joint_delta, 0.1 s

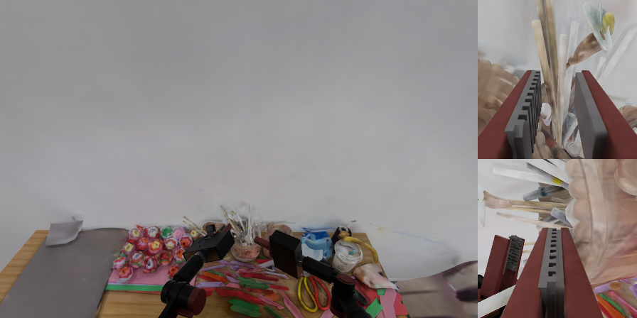R joints 115 -101 -70 -35 76 52 -30, 566 -62 108, 60 76 -25, -16 -19 -97, 0. L joints -84 -120 109 -75 16 8 -21, 598 52 139, 85 -42 -31, -19 -80 57, 17. Torso joints 661. Base. Camera 103 -1 829, 79 0 -61, -1 -100 -1

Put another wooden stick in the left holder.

R493498496489492493513500 L473490479544501483504501 B500500500
